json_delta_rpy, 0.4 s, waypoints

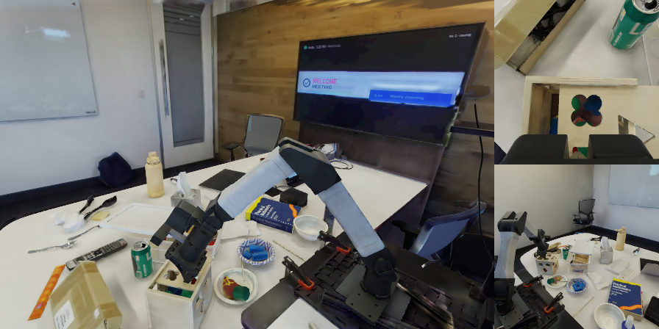R 381 307 137, 43 27 -86, 56 -83 2, 0. Camera -91 567 678, 66 -67 -34, -70 -71 4

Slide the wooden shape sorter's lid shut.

{"arm": {"position": {"x": -14.1, "y": 20.2, "z": 1.6}, "rotation": {"roll": 0.2, "pitch": 1.4, "yaw": -0.8}}}
